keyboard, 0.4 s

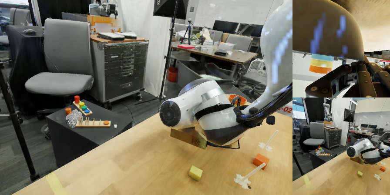R 288 366 592, 60 41 69, -79 15 60, 4. Camera 435, 5 46 89, 99 -10 0

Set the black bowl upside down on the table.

> a9 r40 s20 k6 q3 l16 x3
